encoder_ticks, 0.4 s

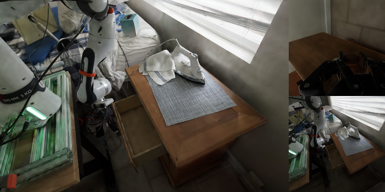R joints 21 81 1 -123 -107 131 135, 214 -51 89, 19 -68 -71, 1 72 -69, 38. Camera 280 -503 815, 18 65 -74, 91 -39 -12
2289,2966,2055,650,835,3544,3589,38

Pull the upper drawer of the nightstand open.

2292,2963,2059,649,839,3535,3585,63
